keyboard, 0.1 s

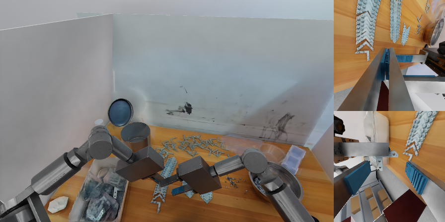R 15 561 298, -82 58 -1, 58 82 0, 64. L -17 569 326, 58 82 0, 82 -58 -1, 1. Base. Camera 691, 0 59 81, 100 -1 0

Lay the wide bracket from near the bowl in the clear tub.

L> a10 s1 j1 x1
